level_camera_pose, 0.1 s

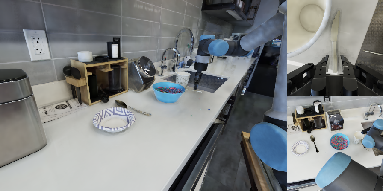R 351 291 835, -1 100 1, 42 -1 91, 24. Camera 476, 2 41 91, 100 -5 0
R588573459499600501542499591024

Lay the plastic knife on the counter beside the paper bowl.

R588574459499600500542500591023
